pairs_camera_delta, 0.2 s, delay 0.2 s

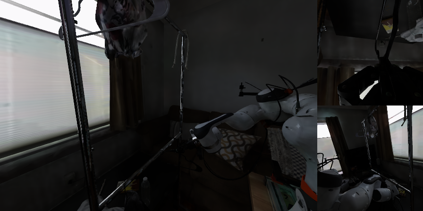R 126 344 800, -77 52 37, -34 15 -93, 6. Camera 806, -1 -98 -18

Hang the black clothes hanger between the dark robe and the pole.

position x=-18 y=+7 z=-23 rotation rx=+1.5 ry=-2.0 rz=+0.7 grip=-6
